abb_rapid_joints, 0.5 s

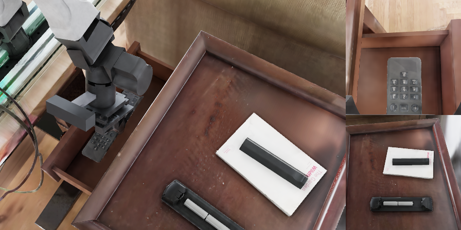R joints 6 100 33 -16 29 93, 256 -18 228, 17 -47 -86, -99 -5 -16, 42. Camera 540 -226 1025, -22 34 -92, 85 53 0
MoveAbsJ [5.9,99.6,33.3,-15.8,29.2,93.4], vmax, fine, tool0;
g_MoveTo 42.3;

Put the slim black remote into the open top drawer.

MoveAbsJ [5.5,104.4,31.5,-9.8,30.3,93.8], vmax, fine, tool0;
g_MoveTo 31.8;
